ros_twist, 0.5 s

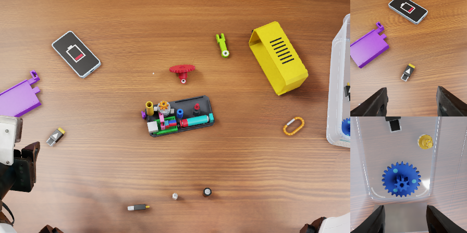R 282 -410 99, 3 -5 -100, -19 -98 4, 37. L 200 307 185, 70 -10 -70, -14 -99 1, 43. Camera 19 35 906, 31 -2 -95, -1 -100 1

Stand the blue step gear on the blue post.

right_twist: {linear: {x: 0.004, y: -0.002, z: -0.009}, angular: {x: -0.01, y: -0.03, z: 0.00}}
right_gripper: {position: 0.038}
left_twist: {linear: {x: 0.000, y: 0.001, z: 0.000}, angular: {x: 0.00, y: 0.00, z: 0.00}}
left_gripper: {position: 0.043}
